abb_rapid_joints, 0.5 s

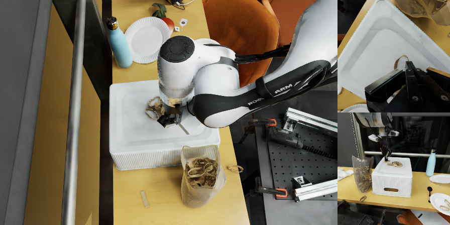R joints -9 25 8 -103 -4 128 42, 647 -22 212, 0 1 -100, 65 76 0, 2. Camera 640 332 985, 4 -44 -90, -100 -6 -1
MoveAbsJ [-9.5,24.8,8.3,-103.4,-4.5,128.1,41.9], vmax, fine, tool0;
g_MoveTo 2.1;

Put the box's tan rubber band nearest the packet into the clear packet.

MoveAbsJ [-11.0,18.0,12.9,-109.5,0.3,129.6,27.4], vmax, fine, tool0;
g_MoveTo 0.0;
